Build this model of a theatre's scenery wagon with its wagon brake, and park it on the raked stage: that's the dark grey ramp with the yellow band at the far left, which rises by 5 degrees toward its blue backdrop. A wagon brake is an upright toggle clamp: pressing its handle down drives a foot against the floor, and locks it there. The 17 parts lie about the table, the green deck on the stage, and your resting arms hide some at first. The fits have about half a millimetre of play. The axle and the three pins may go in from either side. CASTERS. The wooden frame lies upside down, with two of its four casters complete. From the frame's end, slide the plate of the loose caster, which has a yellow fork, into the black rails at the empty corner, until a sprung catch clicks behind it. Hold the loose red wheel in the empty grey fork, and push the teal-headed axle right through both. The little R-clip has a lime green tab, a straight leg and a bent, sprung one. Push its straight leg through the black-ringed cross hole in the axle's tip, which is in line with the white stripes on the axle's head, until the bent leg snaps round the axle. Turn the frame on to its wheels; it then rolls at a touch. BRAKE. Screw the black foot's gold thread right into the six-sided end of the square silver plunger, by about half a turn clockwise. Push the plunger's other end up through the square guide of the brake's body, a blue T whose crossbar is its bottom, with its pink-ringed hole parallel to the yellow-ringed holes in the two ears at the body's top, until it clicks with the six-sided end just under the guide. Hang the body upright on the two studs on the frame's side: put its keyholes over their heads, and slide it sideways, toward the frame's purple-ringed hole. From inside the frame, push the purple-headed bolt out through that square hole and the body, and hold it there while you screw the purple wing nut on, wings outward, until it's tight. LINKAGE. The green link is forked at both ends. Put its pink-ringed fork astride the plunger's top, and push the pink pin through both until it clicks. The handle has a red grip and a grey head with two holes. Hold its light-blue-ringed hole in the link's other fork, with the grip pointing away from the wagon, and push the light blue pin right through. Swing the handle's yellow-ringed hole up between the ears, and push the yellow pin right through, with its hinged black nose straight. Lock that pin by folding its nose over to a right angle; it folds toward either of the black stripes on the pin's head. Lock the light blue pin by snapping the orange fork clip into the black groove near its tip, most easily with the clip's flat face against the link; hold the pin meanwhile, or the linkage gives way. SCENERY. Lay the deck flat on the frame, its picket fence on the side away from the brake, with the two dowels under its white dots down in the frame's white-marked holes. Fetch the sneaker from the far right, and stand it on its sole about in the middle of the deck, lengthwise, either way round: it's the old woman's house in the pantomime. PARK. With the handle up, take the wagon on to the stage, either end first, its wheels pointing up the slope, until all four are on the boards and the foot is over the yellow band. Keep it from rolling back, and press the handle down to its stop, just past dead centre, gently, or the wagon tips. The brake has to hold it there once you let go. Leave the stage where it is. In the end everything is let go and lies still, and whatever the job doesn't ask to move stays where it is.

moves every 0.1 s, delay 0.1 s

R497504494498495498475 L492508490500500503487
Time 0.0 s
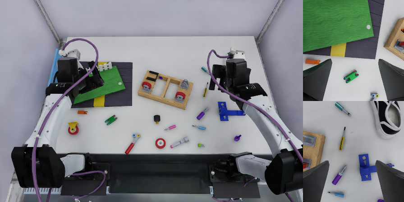C561 R577694376508564576599503488087 L438694378507568573593469519087

R493508488495491497475 L483516481500500505487
R491511483493487495481 L478522473500501507491
R490512479492485494500 L473519472502501509500
R488511477493483494500 L474516474504503510500
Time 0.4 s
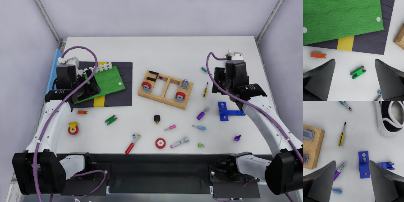C561 R577696374505567574600500493062 L434700371504571570594473522075

R487510477493482494500 L476516476504504510500
R487511477492482494484 L476517477504505509500
R487511477492482494484 L477517478505505509500
R487512477492482494489 L478517479505506509500
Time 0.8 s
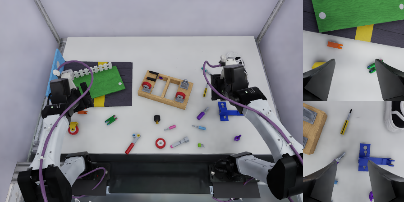C561 R574699368498572569600495508052 L426708361497572570596482523075

R488513476492482493500 L479517478505506510500
R488512476492481493500 L479516479505507510500
R488512477492482494500 L479516480504507510500
R489512476492482494494 L479517479504508510500
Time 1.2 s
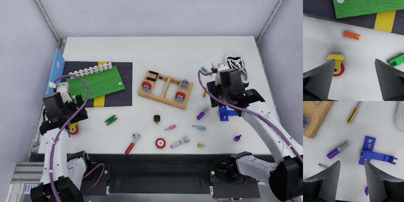C561 R571703363491578562597491524046 L418715351491571570597490523075

R489513475492482494494 L480519479504508510500
R489512476492482494495 L481519479504509509500
R488514473491480493500 L489511489504509507500
R487516470489478492500 L497502499504510505500
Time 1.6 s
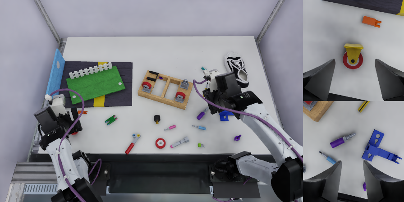C561 R568706357486583555591489540041 L410722342485570569597498524075

R486518467488476491500 L504496506504509503500
R486519465487475491500 L505496507504508501500
R486520465487475491500 L504496506504506501500
R487522464486475491500 L504496506504505500500
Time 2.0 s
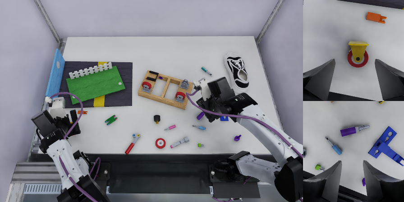C561 R563711348482589542577487562040 L410723341486569571598500519075

R488523464486475490500 L504497505503504500500
R488522464486476490500 L502498504502502500500
R489521465486476490500 L501499502
R489520465486476490500
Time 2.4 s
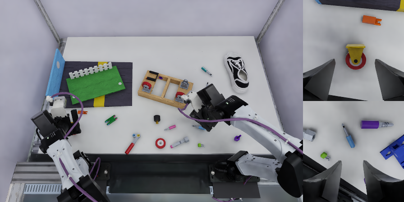C561 R559716340482594529562488578040 L410722343488568573599500516075

R491519466487477491500
R493517469488480492500
R495514473489483493500
R499510480492488495500
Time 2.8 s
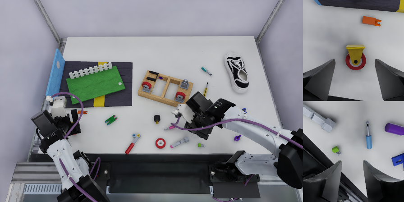C561 R555721333484598515543493590040 L410722343488567573599500515075

R499508483493490495500
R500507484494491496500
R499507484493491495500
R500507484493491495500
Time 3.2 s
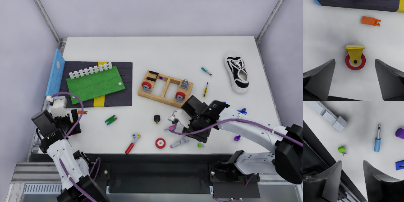C561 R553723330486599510535495594040 L411722343489567573599500515075

R501507484493492495500
R500506484494492496500
R500505485494492496500
R502504487495494497500
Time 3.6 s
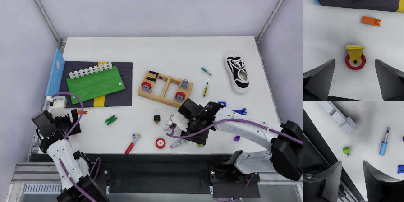C561 R552724327489599506529498596040 L411722343489567573599500515075

R504503489495496497500
R505502491496497497500
R505501492496497497500
R505501492497497497500
R505501492497497497500
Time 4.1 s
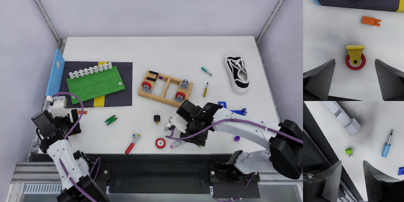C561 R552725326489599504526499596040 L411722343489567573599500515075

R504501493497498498500
R503501495498499499500
R502501497
R501501498
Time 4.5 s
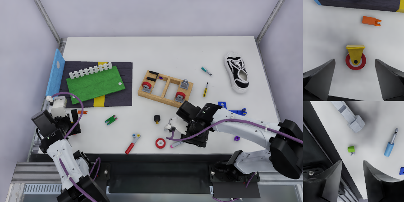C561 R553725325491600502524501597040 L410722343488567573599501515075

hold
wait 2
R500507499500493500500 L501510500
R501513498500488500500 L501518501
R501514498500487500500 L501519501
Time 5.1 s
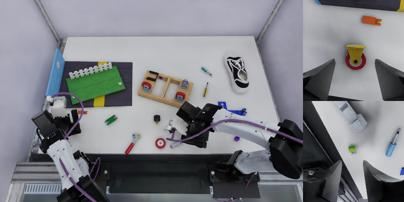C561 R553726324492600501522501598040 L411723342489568572599500516075

R498515501501487501500 L498514503502499501500
R495514503502488503500 L496507506503499502500
R495514504502488503500 L495507507503499502500
R495512503502490503500 L496505506503499502500
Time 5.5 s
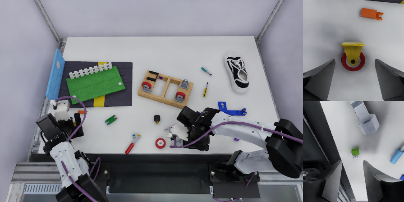C561 R555731322493600498510503599040 L412729342489569572599499516075

R494510505502493503500 L496505506503499502500
R493509505502496503500 L496503505503499502500
R494510505502498502500 L496503505503500502500
R494510505 L496503505502500502500
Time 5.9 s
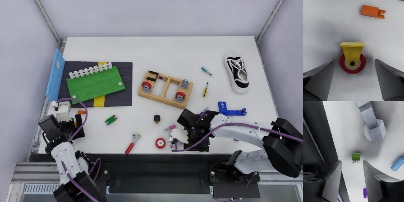C561 R555734322493600498504502600040 L412732342489569572599499516075

R494508504 L496503505
R494505505 L496501504
R495502505502499502500 L496499504
R495501505 L497497504503500502500
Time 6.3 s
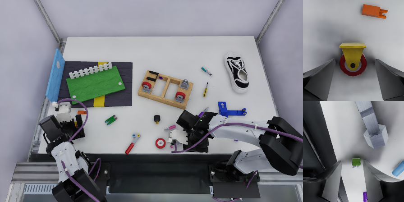C561 R555736322493600498503502600040 L412734342489569572599499516075

R496501504 L497497503
R497501503 L497498503
R497501503 L497497503
R497501503 L498498502
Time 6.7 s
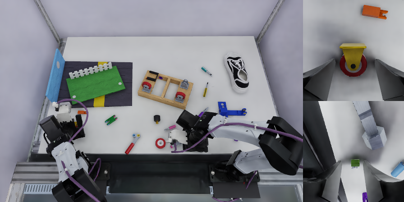C561 R554736322492600498503502600040 L411733343488567573599500516075

R497500503
R498500503
R498500503
R498500503
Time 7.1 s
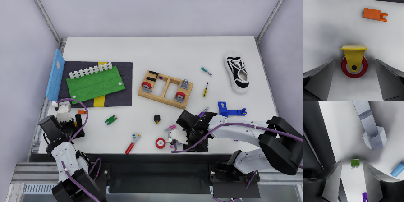C561 R554736322492600498503502600040 L411733343487567573599501516075

R498500502501500501466 L501501500499500499460
R498500502501500501466 L501501500499500499460
R499500501500501501476 L501500500500500499471
R501500498499501500493 L500499501500500500490
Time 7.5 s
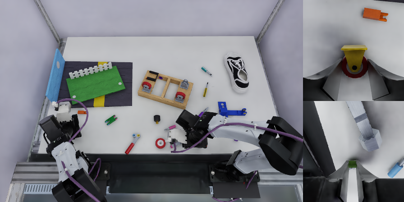C561 R553736324491600500502500600013 L411733343487567573599501516046

R501500498499501500493 L500499501500500500490
R501500498499501500493 L501500500500500500490
R501500498
R501500498
R501500498
R501500498
R501500498
R501500498
R501500498
R501500498
R499486499 L500496501491500498490
R497471500499502500490 L500491503483500497490
R487461505499509500490 L499486504478499496490
R476454513500515500490 L497484504477497497490
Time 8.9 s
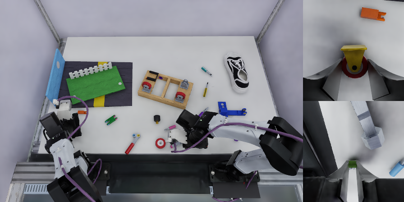C561 R554734323492600498503502600013 L412732344490573568599499514046

R472459516501517500490 L497487499480495498490
R473465514499520497490 L502487495482491495490
R473469512499522496490 L507487492483487492490
R477472510499519496490 L508488491486487492490
